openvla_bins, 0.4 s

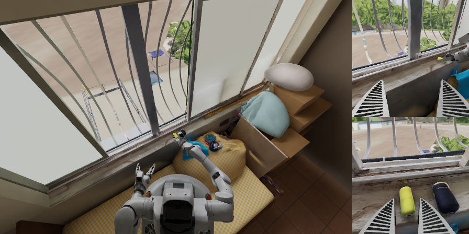R 6 197 1476, -30 -18 94, 92 -31 24, 50. L -234 383 1165, 3 -47 88, 100 0 -3, 119. Camera 1675, -1 -64 -77

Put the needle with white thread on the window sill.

136 116 103 128 128 128 111 128 128 128 128 128 128 253
